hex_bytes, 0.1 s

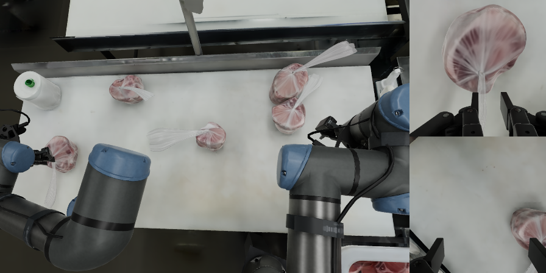R 259 705 128, 0 100 -1, -79 1 61, 87. L -702 865 129, 0 100 0, 94 0 35, 26. Camera 1004, -13 97 23, 99 13 0

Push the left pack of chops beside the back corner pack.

80080080080080080000080B7D9845800800800B28
